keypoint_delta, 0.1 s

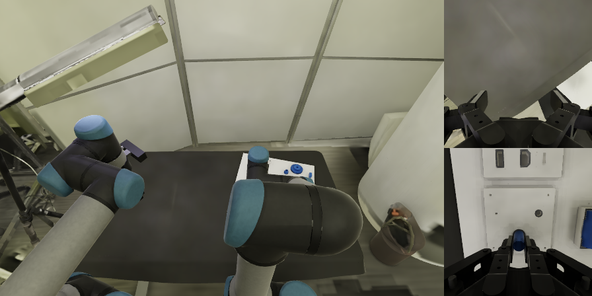R 121 911 560, 0 100 0, 96 0 -26, 15. L -317 650 429, 2 100 2, 78 0 -62, 85. Camera 970, -2 72 69, 100 2 0

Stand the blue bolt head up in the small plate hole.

R500502500514500496486500504
